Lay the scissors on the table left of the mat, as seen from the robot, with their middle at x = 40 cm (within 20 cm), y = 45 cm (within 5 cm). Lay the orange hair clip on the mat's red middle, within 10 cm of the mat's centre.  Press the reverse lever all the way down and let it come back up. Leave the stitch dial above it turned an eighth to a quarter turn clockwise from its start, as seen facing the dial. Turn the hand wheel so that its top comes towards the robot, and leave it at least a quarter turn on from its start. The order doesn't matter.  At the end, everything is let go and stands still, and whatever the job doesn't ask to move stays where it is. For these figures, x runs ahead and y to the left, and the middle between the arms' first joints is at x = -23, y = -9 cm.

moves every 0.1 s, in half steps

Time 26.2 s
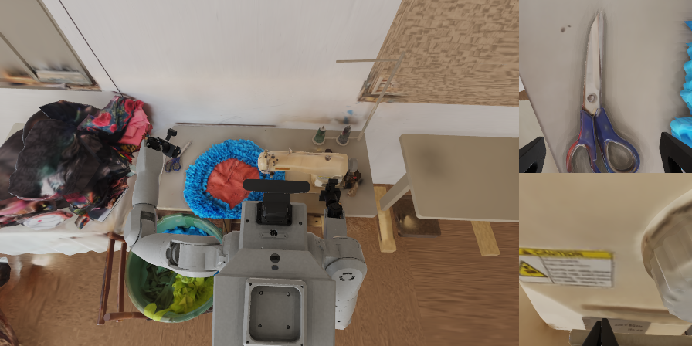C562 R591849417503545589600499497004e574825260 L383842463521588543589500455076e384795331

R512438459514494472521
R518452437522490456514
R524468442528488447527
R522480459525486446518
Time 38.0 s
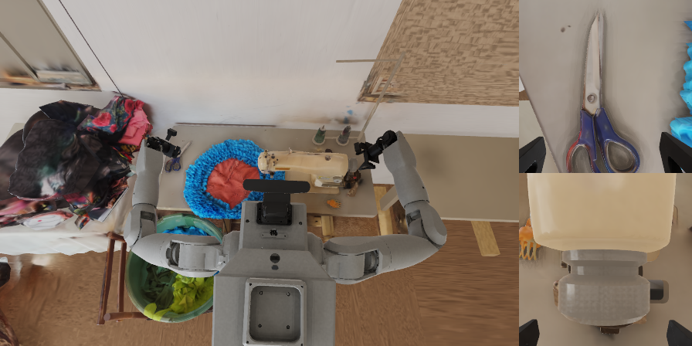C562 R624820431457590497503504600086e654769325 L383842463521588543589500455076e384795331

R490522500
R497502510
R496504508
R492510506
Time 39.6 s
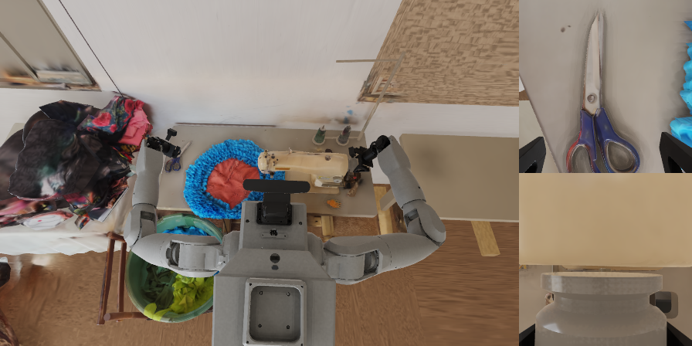C562 R621827432457590498504504600074e654769326 L383842463521588543589500455076e384795331

hold
R497496500
hold
R500498500510500500507
R500500500517500500500
R501496504532500499500
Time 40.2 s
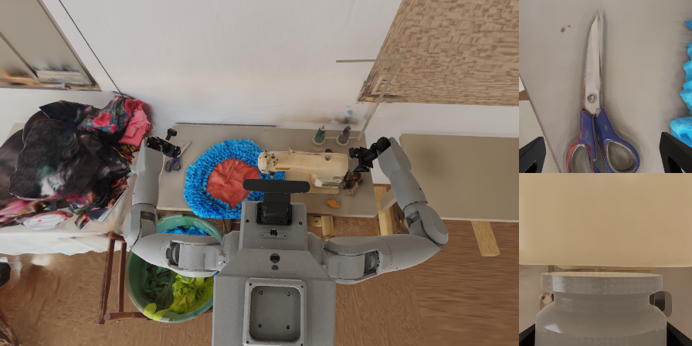C562 R621827432457590505504497600074e656768322 L383842463521588543589500455076e384795331

R501498504539500498500
R501500502543500498500
R500504500543500498500
R500504500543500498500
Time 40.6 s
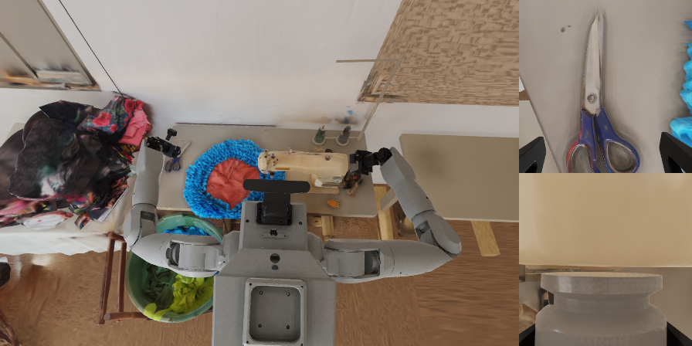C562 R621827433458586530504469595074e661762312 L383842463521588543589500455076e384795331

R500504500543500498500
R500504500542500499500
R500504500542500499500
R501504502543502498500
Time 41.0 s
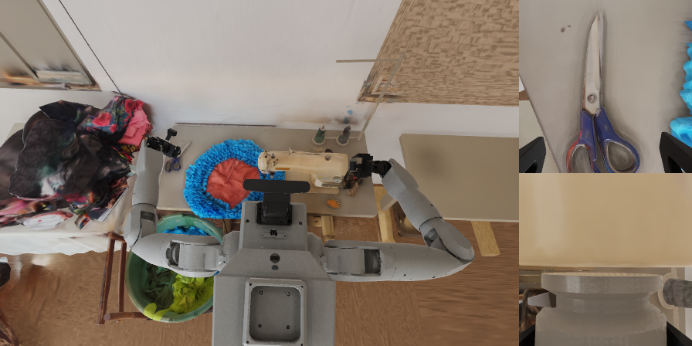C562 R621826434458574553503443582074e665755303 L383842463521588543589500455076e384795331

R501502502543502498500
R501500504543502498500
R500504503543502498500
R501504502543502498500
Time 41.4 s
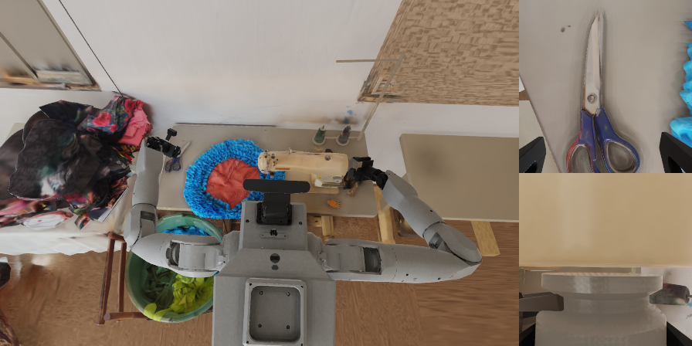C562 R621826434458556572502422562074e666751298 L383842463521588543589500455076e384795331

R500506500543502498500
R500506500542502499500
R498506501542502499500
R497506500542502499500
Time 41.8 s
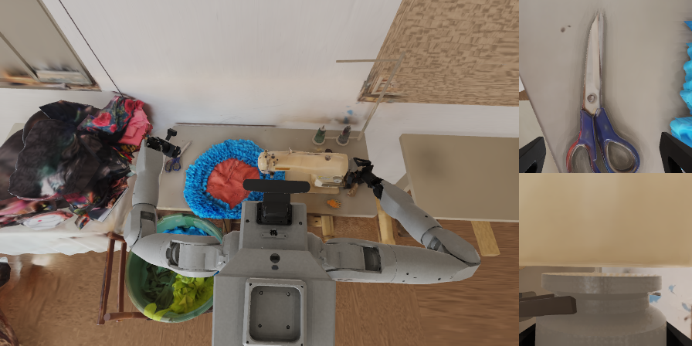C562 R621825434459533585501407537074e665754296 L383842463521588543589500455076e384795331

R497504500542502499500
R497504500542502499500e478564484
R497504500543502501500e474572485
R497502502544502499500
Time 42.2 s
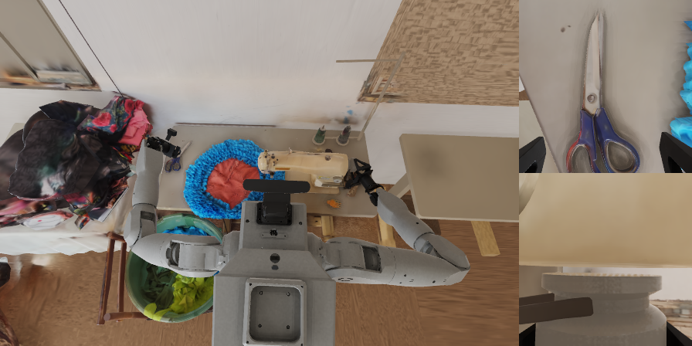C562 R621825434459508591500400509074e662764294 L383842463521588543589500455076e384795331

R498502501543504501500
R497504500543502501500
R497502500543502501500
R498502501543502501500
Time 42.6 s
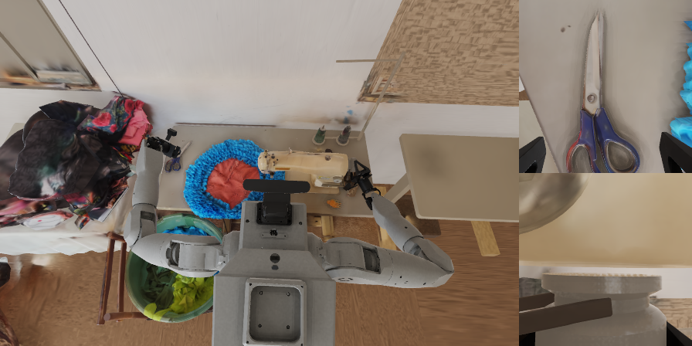C562 R621824434459482589499402480074e656777294 L383842463521588543589500455076e384795331

R498502501540502500500e445586503
R498504501526502501500e459562498
R498506501510504503500
R498506501
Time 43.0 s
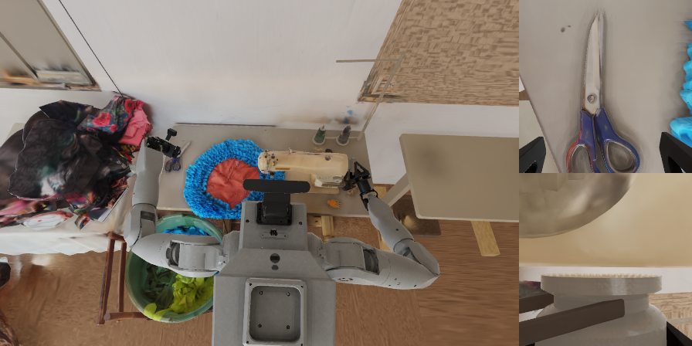C562 R621824434460468586499407464074e650786295 L383842463521588543589500455076e384795331

R497506500
R499508498
R500508500
R500508500
R499506498
R500504500500500500516
R501500502500500500516
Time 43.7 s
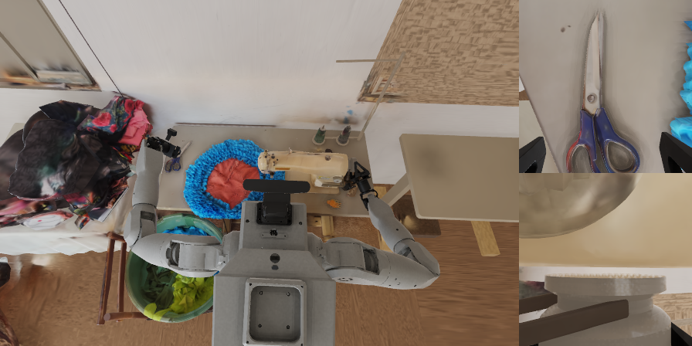C562 R621825435459469586499406466083e650786294 L383842463521588543589500455076e384795331

R499498498503500500511
R499494498e491512492
R505498486e490514483
R508506471
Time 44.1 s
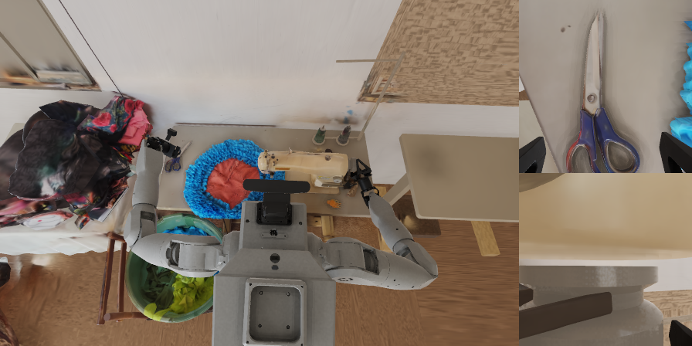C562 R623822436461467586500407464089e649787293 L383842463521588543589500455076e384795331

R511528434491500502500
R515538409481502502500
R507530400460506503490e547416410
R500520400441508504490e562374416
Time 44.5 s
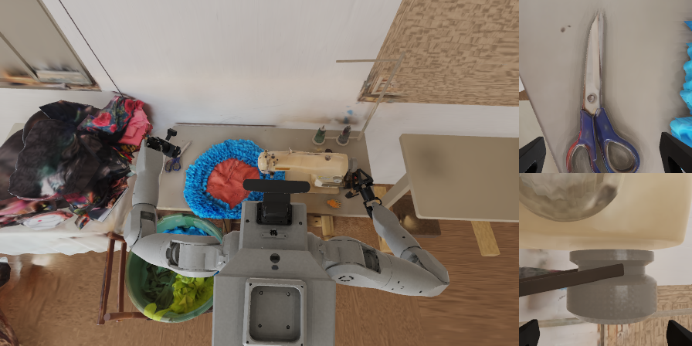C562 R625828424462479590501403477082e654780285 L383842463521588543589500455076e384795331

R484518392424510509487e580322440
R472526372406512511493e601246492
R461534364390512513490e611130632
R446546353372514513494e594090697
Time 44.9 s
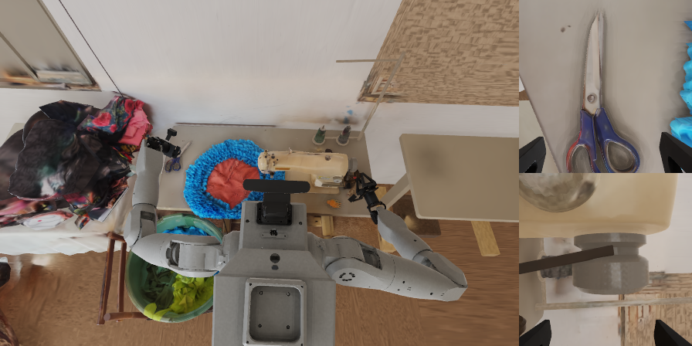C562 R629827417467493594503400494067e660766281 L383842463521588543589500455076e384795331

R417560355355514516494e574094719
R394572355336516518500e552112731
R371592357320518520500e536152725
R352610356306520520500e523202712
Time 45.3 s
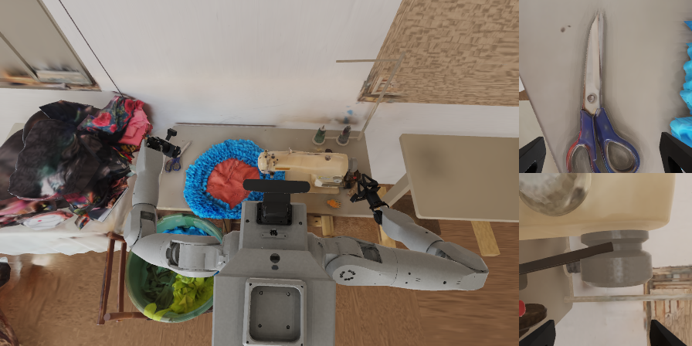C562 R628827414470511595507401514063e667747287 L383842463521588543589500455076e384795331

R332632356291522521500e513264698
R312646356280524522500e496310712
R308654364282522523500e477334750
R313662370288524523500e364248933
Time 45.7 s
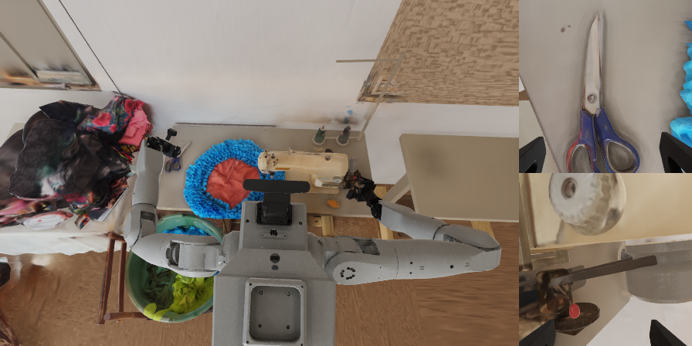C562 R624832413474543586514413547063e669729299 L383842463521588543589500455076e384795331

R316652368310516522500e373292889
R324646372324514522500e374326859
R326636378337514519500e376356829
R327618389356510518500e382384797
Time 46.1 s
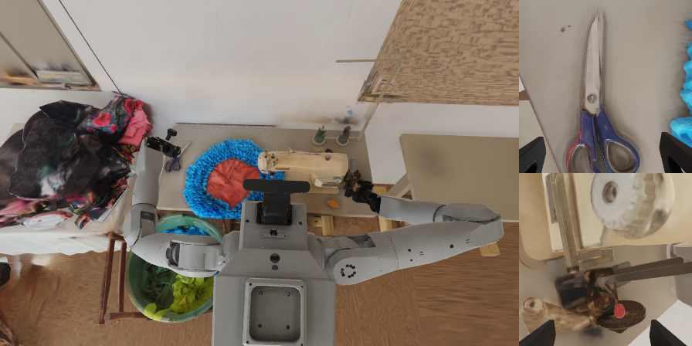C562 R621838409476565572519431570063e667715315 L383842463521588543589500455076e384795331

R337606395375508516500e389410763
R350594400392506513500e399432725
R367578409411504511500e412454686
R391562424432502509500e427470647
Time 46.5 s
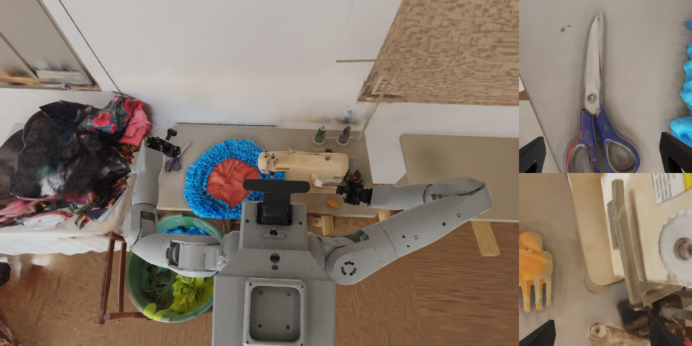C562 R610845402473584546524460588063e660706334 L383842463521588543589500455076e384795331

R418544444452502506500e445482606
R450530463473500500500e465494566
R485516484493498498500
R509508496
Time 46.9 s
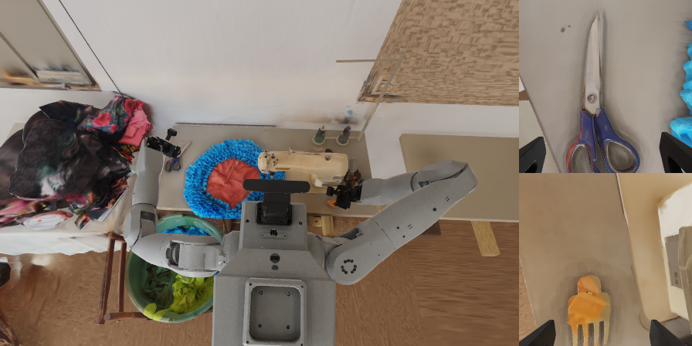C562 R599849396469590530525477594063e653704346 L383842463521588543589500455076e384795331

R512506499
R510504503
R508504504
R507502502
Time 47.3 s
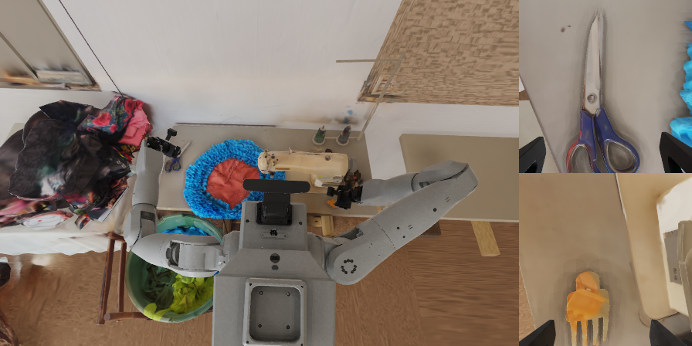C562 R600850396470590531525476594063e654704345 L383842463521588543589500455076e384795331

R504502499
R504502499
hold
hold
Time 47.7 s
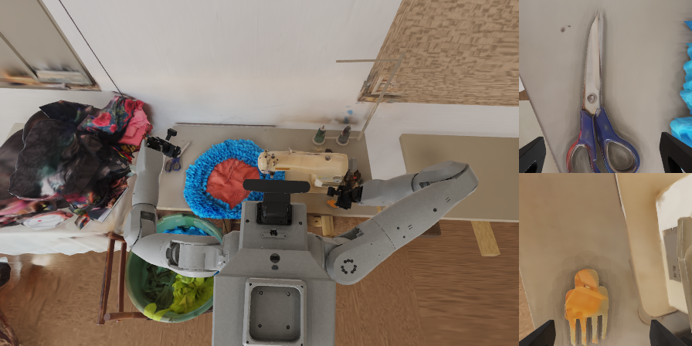C562 R601850396471590531525475594063e654705345 L383842463521588543589500455076e384795331

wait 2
Re498500501
R503500500e500500497
R506498498e506500491
R509496498e510502483
R513494498499500498500e514502475
R514490499e516502471
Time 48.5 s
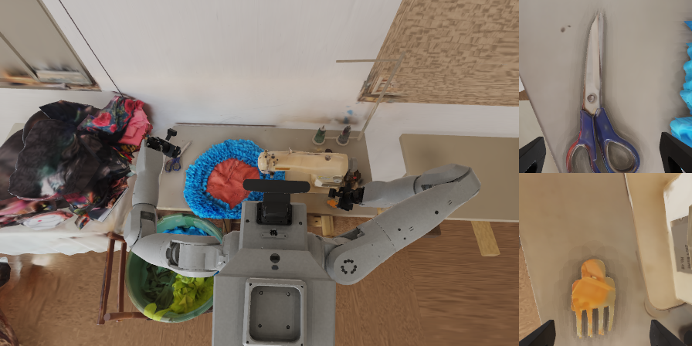C562 R603850395471591530524476594063e656706342 L383842463521588543589500455076e384795331

R515486504e518502467
R517486502e520504460
R519488498502500499500e522508456
R522488499e524512452
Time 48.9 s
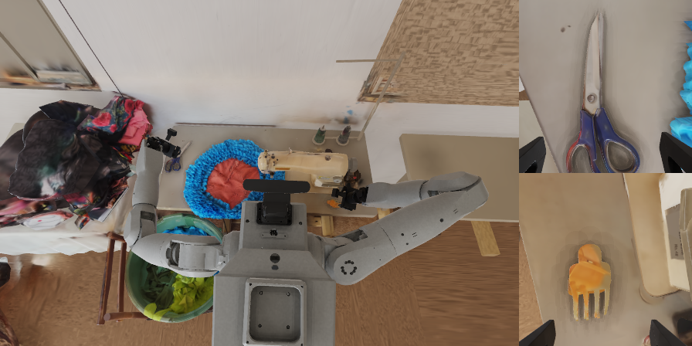C562 R607849394472591530523476594063e659707335 L383842463521588543589500455076e384795331

R520488497500500500500e523514448
R520488497e524518445
R520490497e523520443
R520490497502500499500e521524442
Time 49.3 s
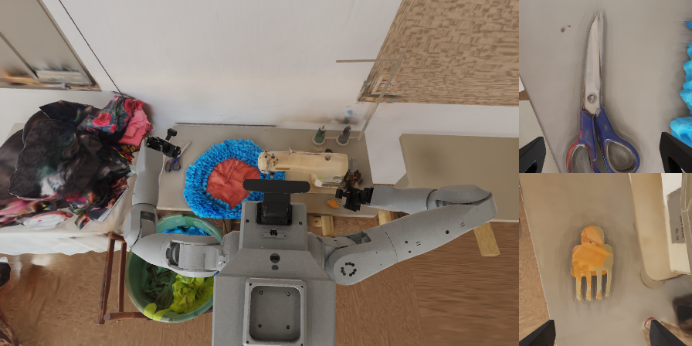C562 R611847392473592529523476595063e664710325 L383842463521588543589500455076e384795331

R518490497e520528440
R514490499e519534438
R512492499e519538438
R510496497e515542439
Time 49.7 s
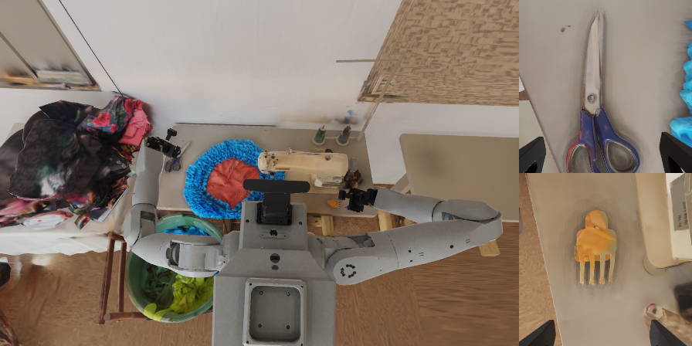C562 R614847391473592529522476595063e667716313 L383842463521588543589500455076e384795331

R509496498500502500500e513546440
R507498500e510550443
R502498503e508552444
R500500503e505556446
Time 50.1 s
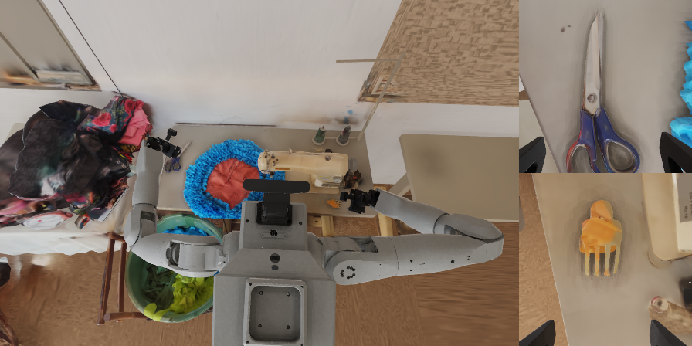C562 R616847389474592528522477595063e669725303 L383842463521588543589500455076e384795331

R497502502e502560449
R494502505500502503500e498562454
R490500510e496562458
R488496517e493568460
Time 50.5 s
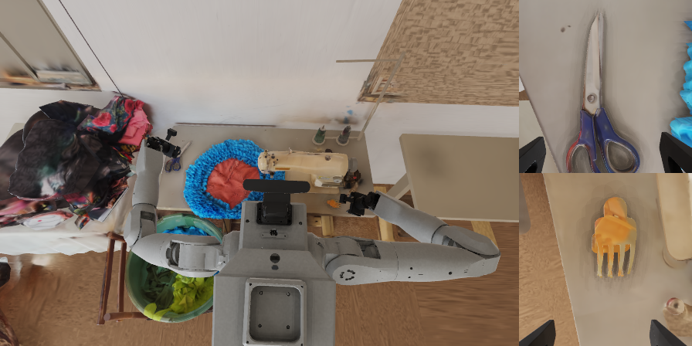C562 R615849387474593527522479595063e669736294 L383842463521588543589500455076e384795331

R482494523e489578458
R478504514e486582458
R475524486495502506500e484574465
R473512500498502507500e484566475
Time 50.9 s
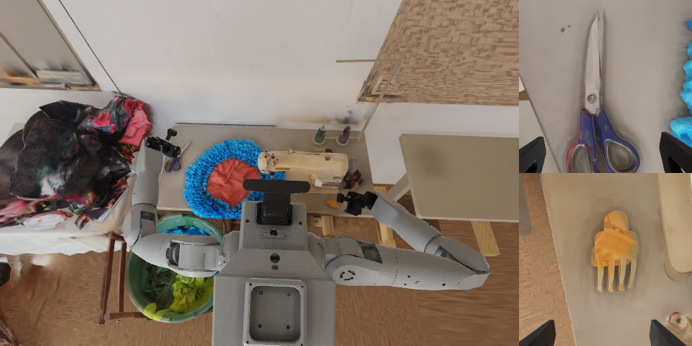C562 R611852387472593526522480595063e667749288 L383842463521588543589500455076e384795331

R478498521e482560483
R480492527e482556489
R477496520e483554490
R474502512e481552492
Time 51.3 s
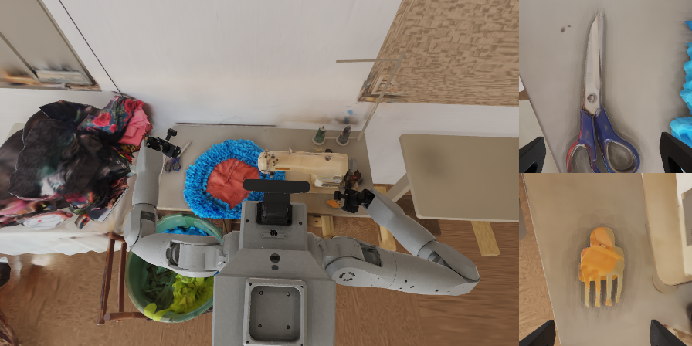C562 R608851391473592527523479595063e663759285 L383842463521588543589500455076e384795331

R474504512e481550494
R475498516501500504500e483544498
R477494520e484538499
R482496516e486534501
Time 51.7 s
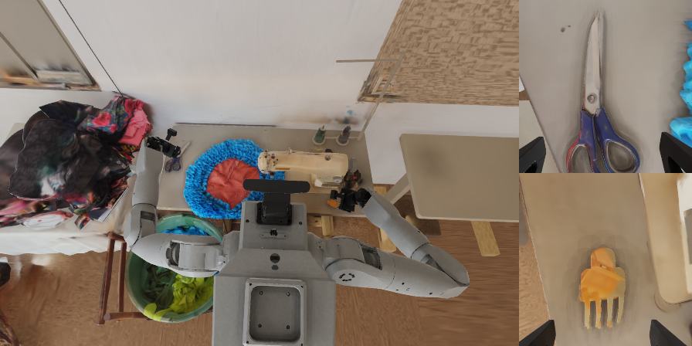C562 R604852393471592527523479595063e660767284 L383842463521588543589500455076e384795331

R484496512e487528500
R487498510e490522500
R489498508e493516500
R490496507e496510501
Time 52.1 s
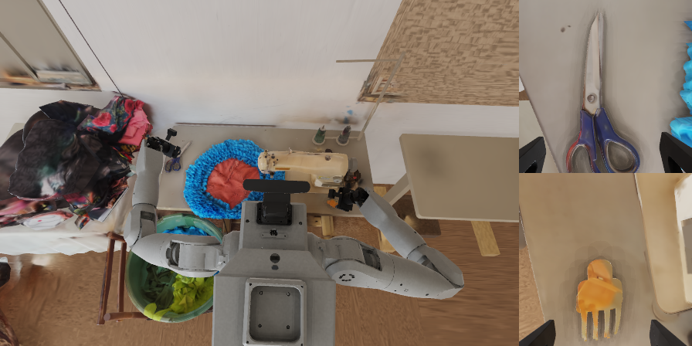C562 R602852394471592527523479595063e658771284 L383842463521588543589500455076e384795331

R496494505e498504501
R498496504
R500496503
R500496503
R500496503
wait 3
R498504504
R496510505
